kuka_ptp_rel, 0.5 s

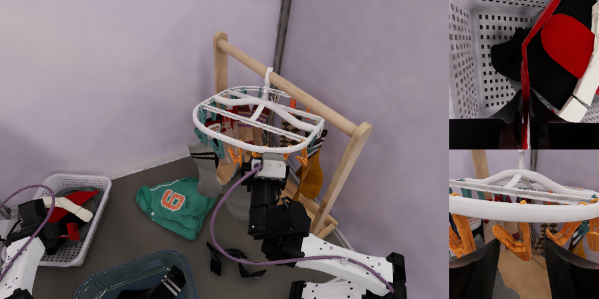R joints 49 55 58 42 71 -44, 269 -273 463, 86 -46 20, -47 -88 1, 50. L joints 2 109 88 -32 -23 -63, 486 365 125, 52 41 -75, 84 -39 37, 5. Camera -121 -16 1013, 62 -24 -74, -38 -93 -1

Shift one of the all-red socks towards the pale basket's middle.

R: GRIP(50.3)
L: PTP_REL {A1 0.08, A2 -0.30, A3 -12.38, A4 24.32, A5 4.88, A6 -6.28}
L: GRIP(0.0)
